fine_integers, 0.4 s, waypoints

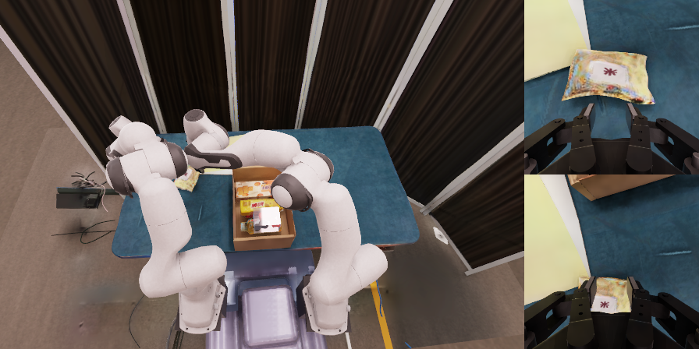R 500 284 168, 1 6 -100, -99 17 0, 38. L 550 467 76, -10 -48 -87, -98 19 0, 38. Camera -196 33 1198, 54 -1 -84, 1 -100 2
50003,28432,16842,-19951,23640,675,3804,55024,46681,7641,17251,-20892,4466,3812

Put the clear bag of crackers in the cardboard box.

52177,30974,7291,-19678,23738,660,3802,55040,46645,7642,17254,-20907,4469,3840
